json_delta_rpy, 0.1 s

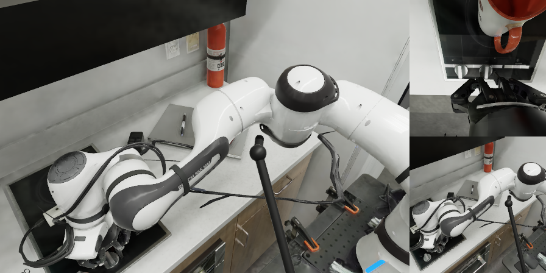R 448 553 26, -2 0 -100, 6 -100 0, 29. Camera 46 581 741, 57 -47 -67, -64 -77 0

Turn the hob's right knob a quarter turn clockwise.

{"arm": {"position": {"x": 0.0, "y": 0.3, "z": 0.6}, "grip": 0.37}}
